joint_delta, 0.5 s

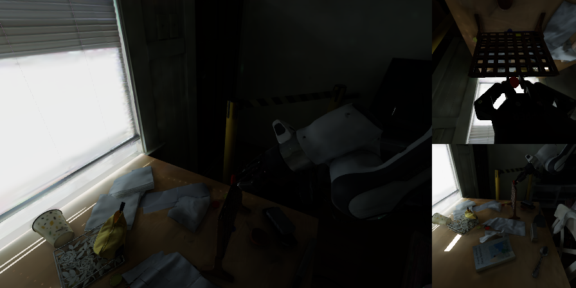R joints 48 -2 -27 -150 -5 193 2, 551 223 261, 63 28 -72, -40 91 0, 31. Camera 292 589 668, 58 -61 -54, -72 -70 2

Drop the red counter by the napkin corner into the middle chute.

R499497500500502497497520
